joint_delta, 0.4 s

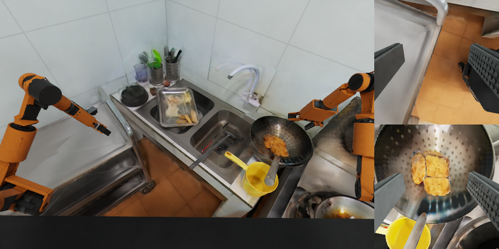R joints 142 -58 -96 -78 28 114 10, 546 -510 243, 26 -6 -96, -24 -97 -1, 71. L joints -114 -78 111 -114 -27 112 -1, 513 342 230, 23 -19 -95, -53 -85 4, 71. Torso joints 40. Base. Camera 59 0 858, 62 -3 -79, 0 -100 4

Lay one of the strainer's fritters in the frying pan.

R500500500500500500500502 L476437598544501446568502
